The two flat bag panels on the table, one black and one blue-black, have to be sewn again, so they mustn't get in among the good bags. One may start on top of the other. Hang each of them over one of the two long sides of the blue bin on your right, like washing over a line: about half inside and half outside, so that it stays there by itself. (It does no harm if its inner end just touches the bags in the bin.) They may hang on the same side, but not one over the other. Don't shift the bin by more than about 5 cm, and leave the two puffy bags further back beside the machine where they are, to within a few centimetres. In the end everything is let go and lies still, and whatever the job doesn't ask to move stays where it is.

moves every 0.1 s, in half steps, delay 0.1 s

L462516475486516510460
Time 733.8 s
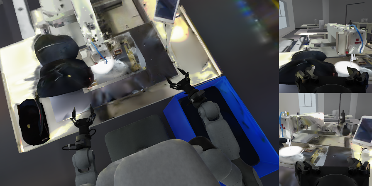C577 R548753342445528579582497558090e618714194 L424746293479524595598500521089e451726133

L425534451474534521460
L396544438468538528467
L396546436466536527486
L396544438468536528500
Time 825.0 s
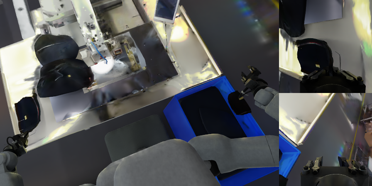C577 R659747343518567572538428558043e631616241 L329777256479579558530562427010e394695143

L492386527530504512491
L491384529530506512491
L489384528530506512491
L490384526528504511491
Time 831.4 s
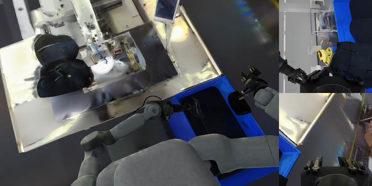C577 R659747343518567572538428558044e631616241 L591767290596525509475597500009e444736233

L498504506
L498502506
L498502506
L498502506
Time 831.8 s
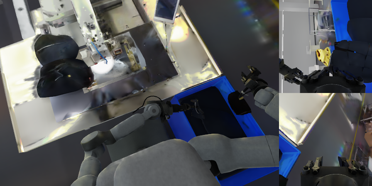C577 R659747343518567572538428558044e631616241 L591767291596525509475597500009e444736233

hold
hold
hold
hold
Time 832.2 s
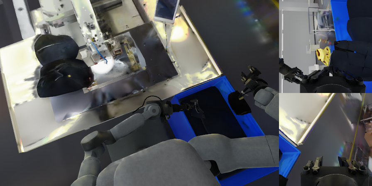C577 R659747343518567572538428558044e631616241 L591767291596525510475597500009e443736233

hold
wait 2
L473502498499502502492
L449502496499506502492
L437504493499510502492
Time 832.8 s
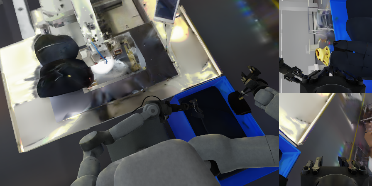C577 R659747343518567572538428558044e631616241 L585768291596527509473596500009e439735234

L440500492499512502492
L442506492505514506492e445462529
L440510496508516507492e446452539
L445516493510518509492
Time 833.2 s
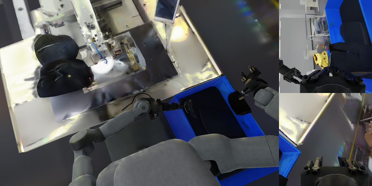C577 R659747343518567572538428558044e631616241 L573769291595530501470595506009e429730237

L454518492508516509492
L464514493506514506492
L481508494501508503492e480466529
L485508495501506503492e481462534
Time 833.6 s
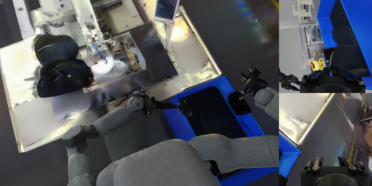C577 R659747343518567572538428558044e631616241 L566772290594534495467594512009e423724241

L480510498505508504492
L479508500503506503492
L482508496501506503492
L485506493501506503492e489470522
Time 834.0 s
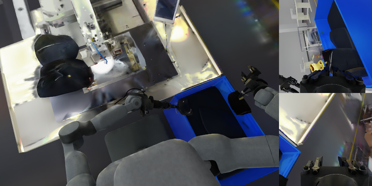C577 R659747343518567572538428558044e631616241 L562773291593536492466593517009e421718246

L485508495501506503492e489466528
L484508499503504503492
L490506499
L496500499
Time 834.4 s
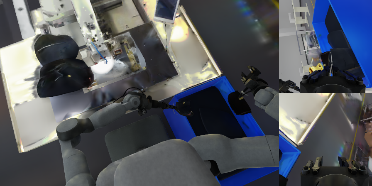C577 R659747343518567572538428558044e631616241 L559775290592538490465592519009e419714248

Le499488510
Le501488511
L501498496
L503498497
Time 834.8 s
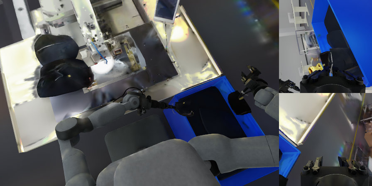C577 R659747343518567572538428558044e631616241 L559775290592538490465592519009e419713249

hold
hold
hold
hold
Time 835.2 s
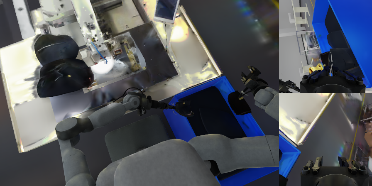C577 R659747343518567572538428558044e631616241 L559775290592537490465592519009e419713249

hold
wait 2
L495508484503498505492
L491516468508496509492
L489520455508494509492
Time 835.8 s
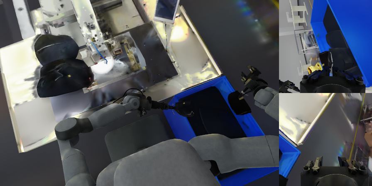C577 R659747343518567572538428558044e631616241 L558776288591541493461590521009e417714247

L490522451506494508492
L490524453498488506492
L490526459494482500492
L488532458492482500492
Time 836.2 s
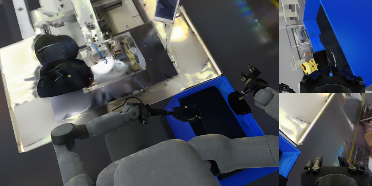C577 R659747343518567572538428558044e631616241 L556781281590544503456588517009e412716240

L485536460492482500492
L486536464487480496492
L486540464479478493492
L487544469473478492492
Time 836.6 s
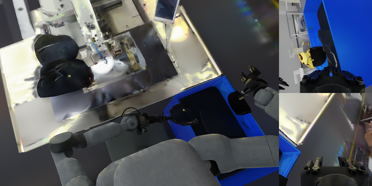C577 R659747343518567572538428558044e631616241 L553789274590543512457590502009e409722230

L488544471472478489492
L487546481483484495492
L490544486494492498492
L492536491
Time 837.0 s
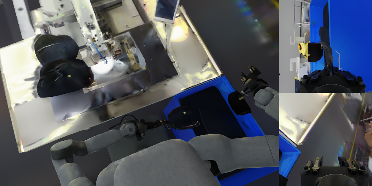C577 R659747343518567572538428558044e631616241 L551796270590539517463592486009e410726223

L492534491
L495526494501498503492
L497522495
L498518493
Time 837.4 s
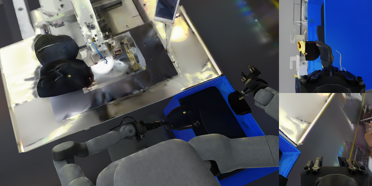C577 R659747343518567572538428558044e631616241 L550802269590540518462592486009e410728221

L497518495502500501492
L497518495
L497520495501500503492
L497514495
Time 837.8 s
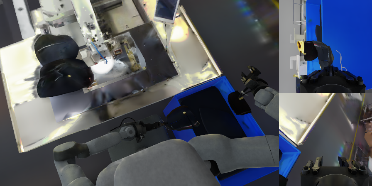C577 R659747343518567572538428558044e631616241 L550805269590540519462592487009e411729221

L499506496e502506488
L499504496
L497504495
L498504493
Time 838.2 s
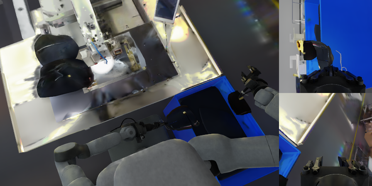C577 R659747343518567572538428558044e631616241 L550805269589540520462592488009e412729220

L498504493
L499502496
L499502496
hold
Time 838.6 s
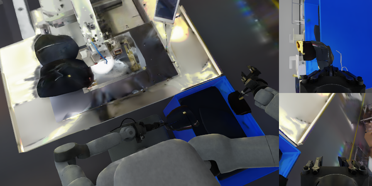C577 R659747343518567572538428558044e631616241 L549805269589540519462591487009e412729220

hold
hold
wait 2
L506500502
L511498506
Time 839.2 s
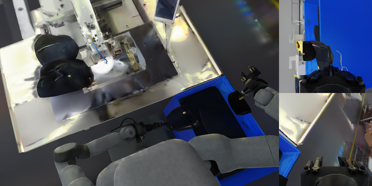C577 R659747343518567572538428558044e631616241 L549806268589540519461591487009e412729220

L515496507
L517496507
L515498507
L509498505
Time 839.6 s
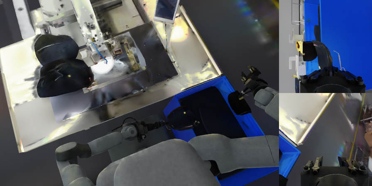C577 R659747343518567572538428558044e631616241 L552805269589540519461591488009e413730221

L503500503
hold
hold
hold
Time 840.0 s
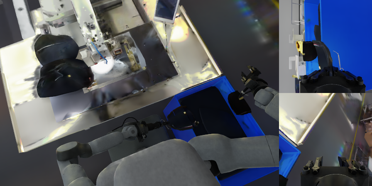C577 R659747343518567572538428558044e631616241 L552805270589541519461591488009e414730221

hold
hold
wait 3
L499498502500500500537
L499498502500500500537
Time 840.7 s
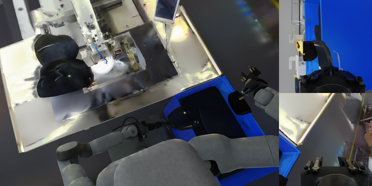C577 R659747343518567572538428558044e631616241 L553805270589540519461591487015e414730221

L500500500500500500529
L500500500500500500510
hold
hold
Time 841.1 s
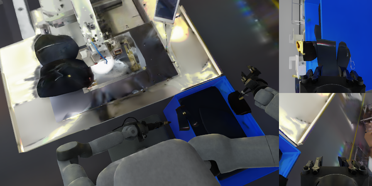C577 R659747343518567572538428558044e631616241 L553805270589540519461591487044e414730221

hold
hold
L482490492
L461478484
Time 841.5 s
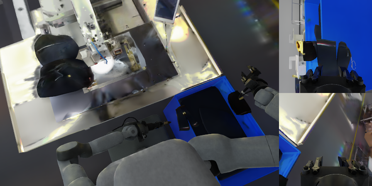C577 R659747343518567572538428558044e631616241 L552804269590540519462592487044e411729219

L442460486503490499500
L438444491503482497500
L432424497504470493500
L425408504507460492500
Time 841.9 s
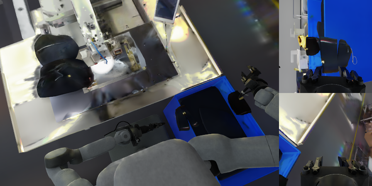C577 R659747343518567572538428558044e631616241 L538794269587538532465592484044e401723209

L422404501506460494500
L425402499505460491500
L458438501504476495500e477480440
L493478496e498498474
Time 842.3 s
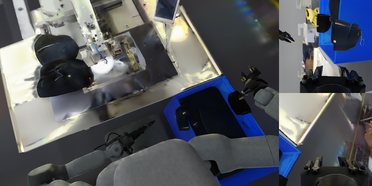C577 R659747343518567572538428558044e631616241 L523778269577534554473594479044e392717195

L499494502
hold
hold
hold
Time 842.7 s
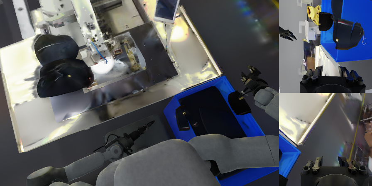C577 R659747343518567572538428558044e631616241 L524777269577533555474594480044e391717193

hold
hold
hold
hold
